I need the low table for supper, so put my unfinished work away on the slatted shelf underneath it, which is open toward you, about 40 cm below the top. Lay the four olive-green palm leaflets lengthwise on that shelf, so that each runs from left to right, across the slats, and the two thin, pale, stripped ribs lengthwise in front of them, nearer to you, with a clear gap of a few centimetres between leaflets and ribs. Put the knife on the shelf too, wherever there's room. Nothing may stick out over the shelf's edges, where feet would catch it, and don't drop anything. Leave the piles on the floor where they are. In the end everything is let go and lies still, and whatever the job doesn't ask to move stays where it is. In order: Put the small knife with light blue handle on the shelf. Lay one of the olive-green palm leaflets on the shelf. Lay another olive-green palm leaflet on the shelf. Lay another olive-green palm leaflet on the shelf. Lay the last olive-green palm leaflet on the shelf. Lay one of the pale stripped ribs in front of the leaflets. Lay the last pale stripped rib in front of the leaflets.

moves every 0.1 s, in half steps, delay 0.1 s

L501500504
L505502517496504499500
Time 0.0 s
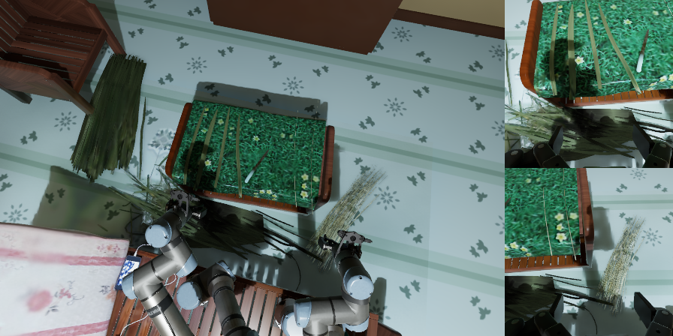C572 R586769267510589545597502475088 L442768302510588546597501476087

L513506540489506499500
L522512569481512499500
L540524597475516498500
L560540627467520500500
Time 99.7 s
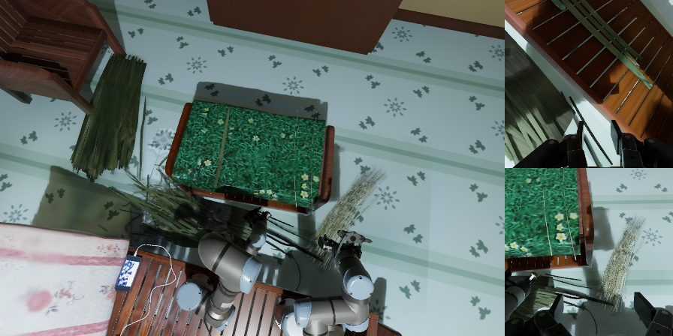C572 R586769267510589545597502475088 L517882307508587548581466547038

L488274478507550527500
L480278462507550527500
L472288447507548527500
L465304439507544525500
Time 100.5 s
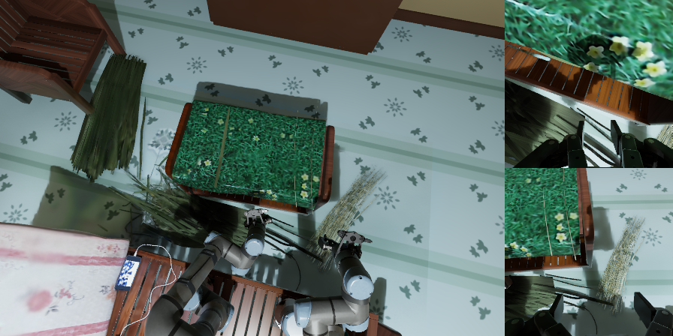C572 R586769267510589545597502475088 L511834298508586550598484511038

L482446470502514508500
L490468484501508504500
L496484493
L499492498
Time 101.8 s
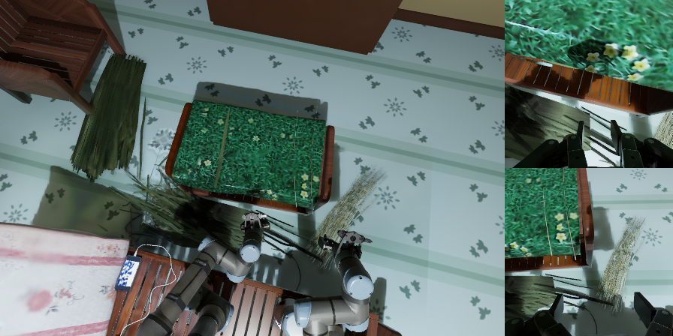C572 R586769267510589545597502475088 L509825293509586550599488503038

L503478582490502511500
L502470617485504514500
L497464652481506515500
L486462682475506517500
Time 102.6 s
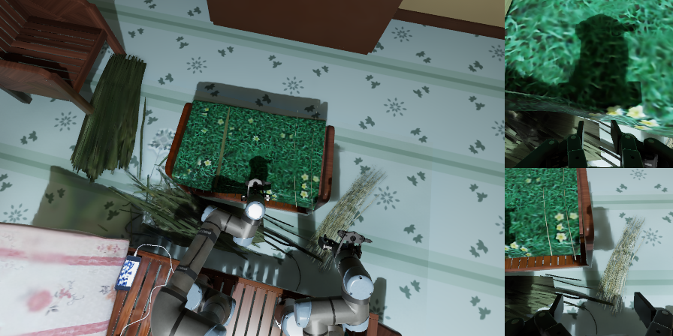C572 R586769267510589545597502475088 L507818326501593537600499500038

L431482686472508510500
L418488683471508508500
L402494679470508506500
L384498686468510504500
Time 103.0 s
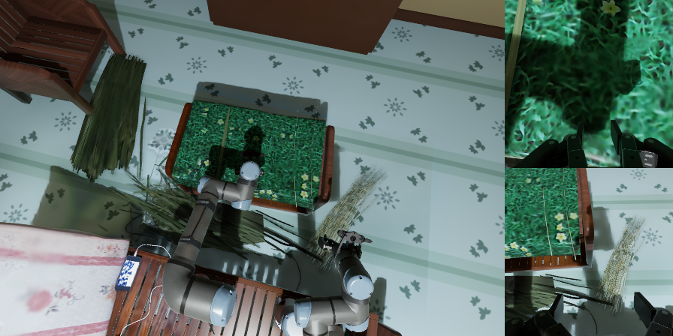C572 R586769267510589545597502475088 L498815351497597525600504496038

L367504686468510502500
L358510676469510500500
L357514656470510497500
L363518633474508495500
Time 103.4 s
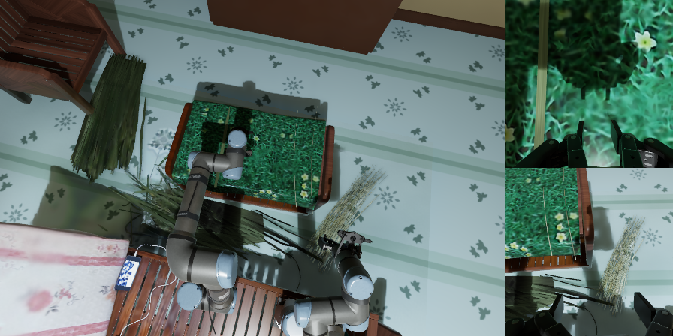C572 R586769267510589545597502475088 L484814374497599512600504492038

L378518609476506494500
L398518583482504494500
L424516557486504495500
L450512536491502498500
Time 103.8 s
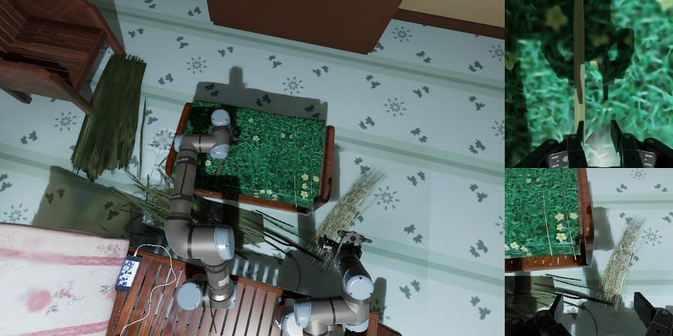C572 R586769267510589545597502475088 L469816388499600502599501489038

L472508520
L486506510
L493504504
L496504501
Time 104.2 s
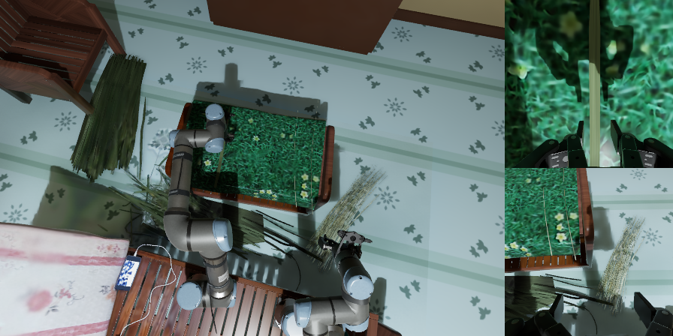C572 R586769267510589545597502475088 L464817391500600500599500488038

L498504501
hold
hold
hold
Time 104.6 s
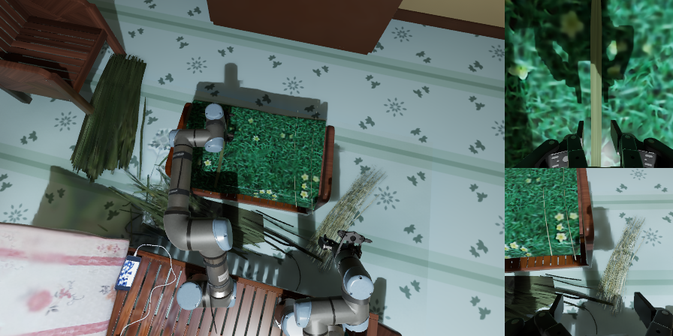C572 R586769267510589545597502475088 L464817391500600499599500488038

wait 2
L502506499500502500500
L502514499
L501520498500504500500
L499522498
L499524498500506500500
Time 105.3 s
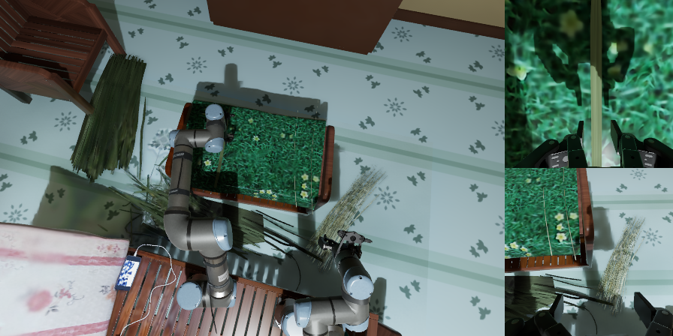C572 R586769267510589545597502475088 L464819391500600499599500487038

L500518500
L500516500
L500516500
L500516500
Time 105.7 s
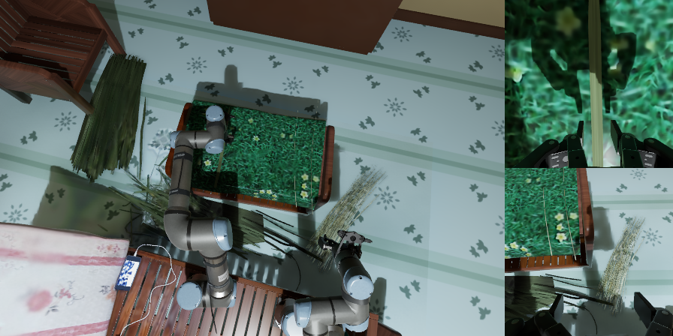C572 R586769267510589545597502475088 L464821391500600500599500485038

L500516500
L500516500
L500516500
L500514500
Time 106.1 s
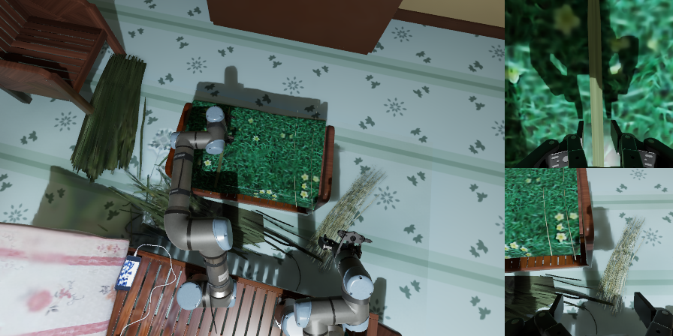C572 R586769267510589545597502475088 L464822391500600500599500485038

L499512498
L499512498
L499510498
L500510500
